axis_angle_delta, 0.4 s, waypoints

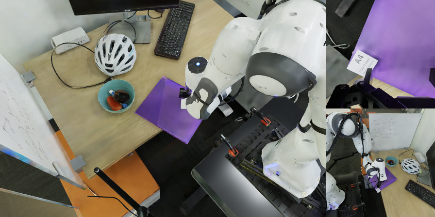R 429 31 22, 4 -19 -98, 73 68 -10, 88. Camera 121 510 987, 34 -30 -89, -65 -76 1

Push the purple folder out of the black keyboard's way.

position: -7.1 3.0 1.4; rotation: 0.18 0.16 0.97 33.3
